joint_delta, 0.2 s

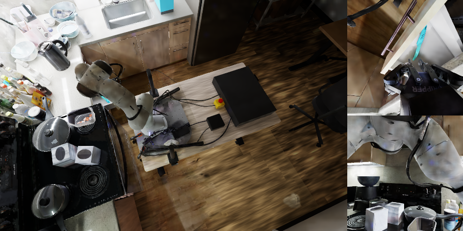R joints -37 34 -22 -123 62 158 -59, 282 -512 -68, 23 -11 -97, 77 63 11, 31. Camera -43 474 1254, -13 -36 -93, -94 35 0

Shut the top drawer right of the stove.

R471437492432483470403499
